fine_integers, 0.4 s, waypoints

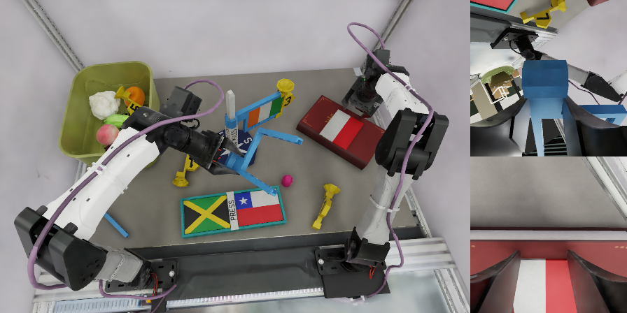R 496 -444 73, 32 -28 -90, -68 -73 -2, 60. L 225 11 262, -7 -71 -70, 76 -50 43, 38. Camera -33 32 816, 45 -3 -89, -7 -100 -1
49577,-44379,7275,27234,-10853,6224,5984,22541,1147,26186,21988,9719,-4956,3795

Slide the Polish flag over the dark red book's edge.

48499,-43392,6870,27179,-10795,6124,5988,22543,1146,26196,21977,9731,-4960,0
